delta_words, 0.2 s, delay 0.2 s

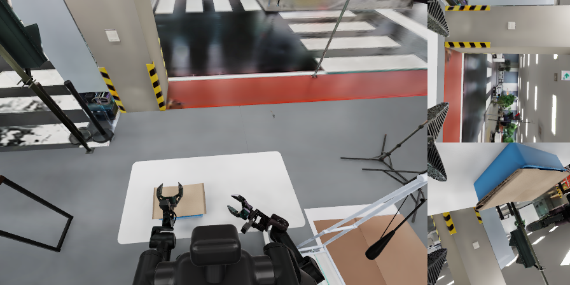R 78 1175 473, -80 5 60, 19 -92 33, 94. L -274 1086 557, -7 -2 100, 100 -3 7, 94. Camera 1298, 0 78 62, 100 1 0

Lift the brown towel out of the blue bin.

R left 32 down 4 near 11 tipaway 9 ccw 10 tipright 11
